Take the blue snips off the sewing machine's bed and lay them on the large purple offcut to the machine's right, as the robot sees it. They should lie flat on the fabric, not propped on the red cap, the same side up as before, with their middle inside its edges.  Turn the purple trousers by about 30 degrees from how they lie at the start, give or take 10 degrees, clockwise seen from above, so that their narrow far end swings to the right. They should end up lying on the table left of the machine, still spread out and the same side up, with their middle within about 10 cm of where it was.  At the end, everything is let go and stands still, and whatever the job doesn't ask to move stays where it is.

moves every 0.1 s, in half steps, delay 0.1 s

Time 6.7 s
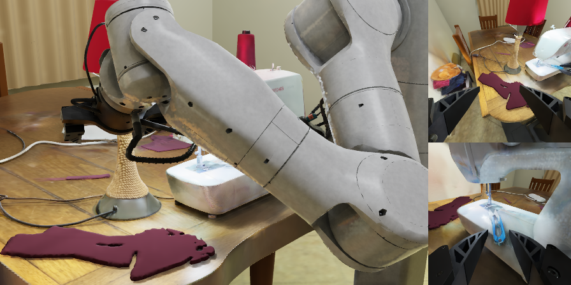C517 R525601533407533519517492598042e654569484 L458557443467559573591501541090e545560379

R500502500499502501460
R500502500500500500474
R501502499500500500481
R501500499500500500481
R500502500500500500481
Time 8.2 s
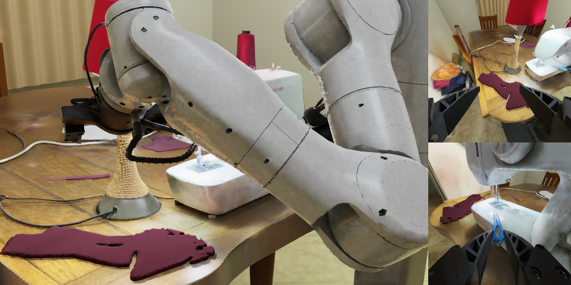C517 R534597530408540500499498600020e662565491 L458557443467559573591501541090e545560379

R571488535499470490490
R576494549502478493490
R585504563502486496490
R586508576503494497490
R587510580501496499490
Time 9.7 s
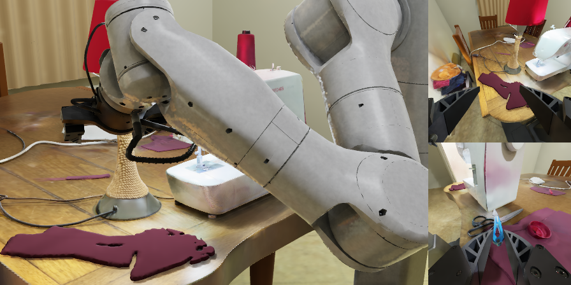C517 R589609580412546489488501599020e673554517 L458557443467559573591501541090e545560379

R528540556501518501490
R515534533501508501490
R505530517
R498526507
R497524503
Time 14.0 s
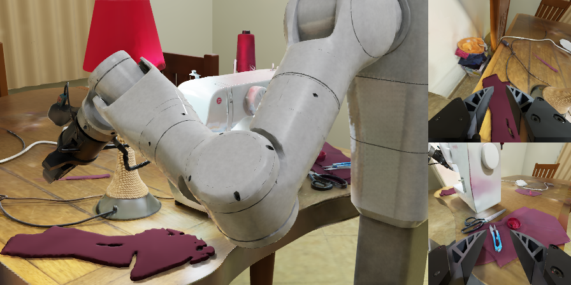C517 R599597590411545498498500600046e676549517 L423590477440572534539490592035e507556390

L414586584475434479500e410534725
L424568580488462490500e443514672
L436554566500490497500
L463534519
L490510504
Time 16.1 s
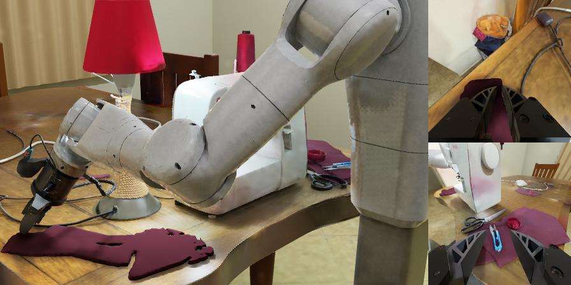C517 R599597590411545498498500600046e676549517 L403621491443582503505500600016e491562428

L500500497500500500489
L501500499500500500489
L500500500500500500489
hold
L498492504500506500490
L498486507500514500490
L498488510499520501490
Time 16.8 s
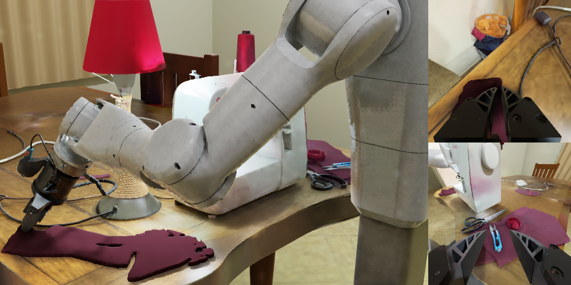C517 R599597590411545498498500600046e676549517 L404621492443582505508500600011e491562427

L498494510499522501490
L501498510499524501490
L500498508499526501490
L504498507500526500490
L505498506499526501490
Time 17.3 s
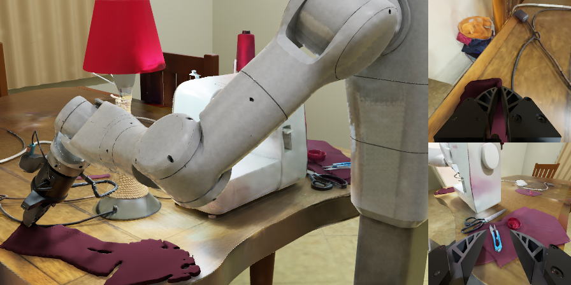C517 R599597590411545498498500600046e676549517 L405620495446582517530499595011e489559422

L507498504499524501490
L508498503499522501490
L507498502499520501490
L507500502499518501490
L501498499499508501490
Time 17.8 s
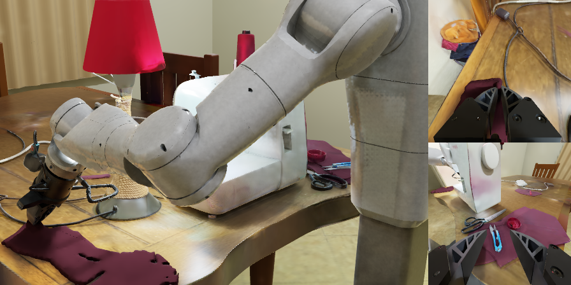C517 R599597590411545498498500600046e676549517 L407620497450582528549500587011e487556416

hold
Le496492496
Le496492496
L497496500
hold
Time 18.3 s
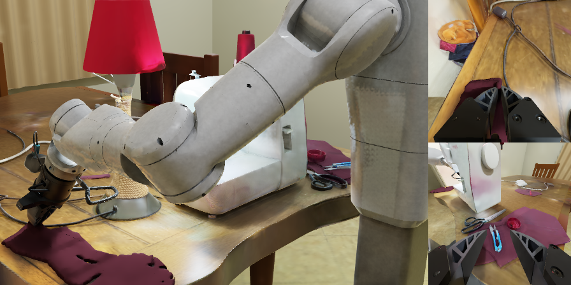C517 R599597590411545498498500600046e676549517 L407620497451582528551500586011e487554415

hold
hold
hold
hold
L500500500500500500519
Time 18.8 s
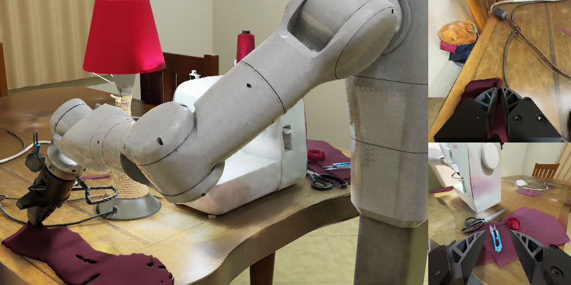C517 R599597590411545498498500600046e676549517 L407620497450582529551501586011e487554415

L500500500500500500519
L500500500500500500515
hold
hold
hold
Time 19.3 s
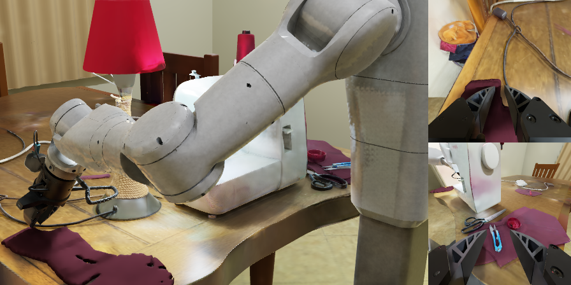C517 R599597590411545498498500600046e676549517 L407620497450582529551501586029e487554415

hold
L500488500
L500474500
L501462499
L504458496
L520442486
L533428477e496464449
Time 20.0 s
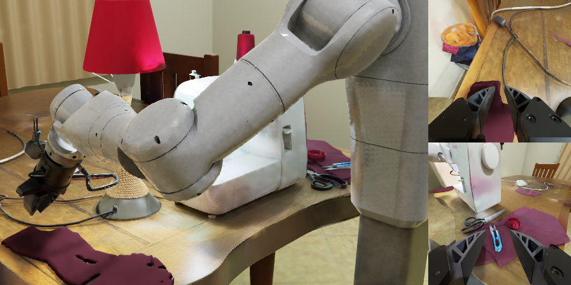C517 R599597590411545498498500600046e676549517 L409612497451582529550500586029e486552412

L539418474e496454443
L536418468
L539416474
L538418473
L520452484
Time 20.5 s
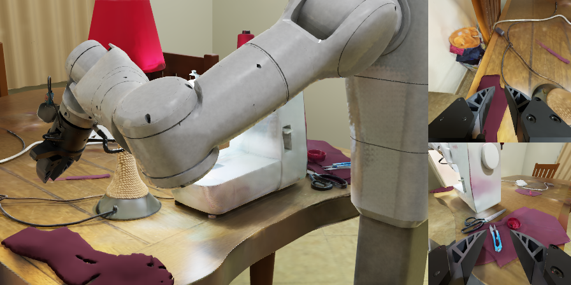C517 R599597590411545498498500600046e676549517 L419591491451582529550500586029e485543401

L504486493e499482487
Le500492494
hold
hold
hold
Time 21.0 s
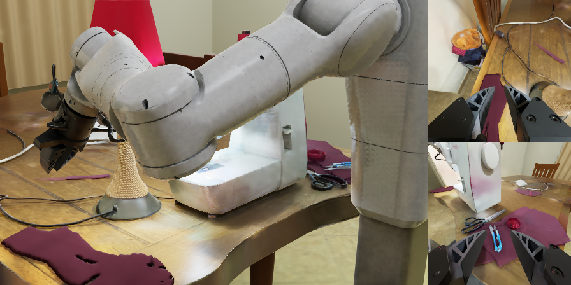C517 R599597590411545498498500600046e676549517 L421587489450582528550501586029e485539398

hold
hold
hold
hold
hold
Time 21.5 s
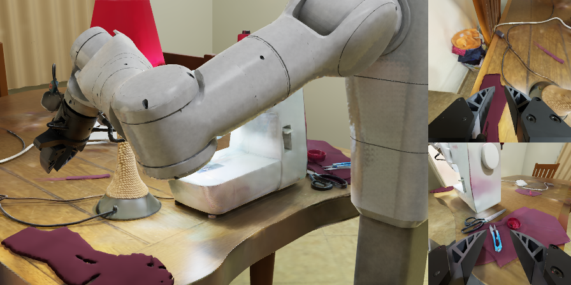C517 R599597590411545498498500600046e676549517 L421587489450582528550501586029e485539398

hold
hold
hold
hold
hold
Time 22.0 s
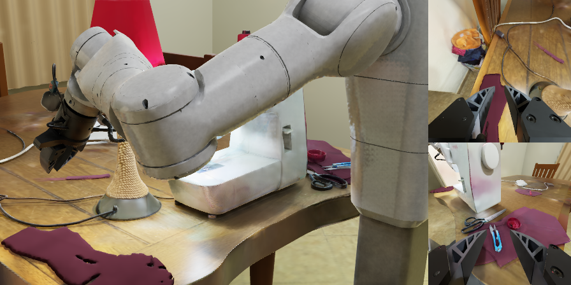C517 R599597590411545498498500600046e676549517 L421587489450582528550501586029e485539398

done
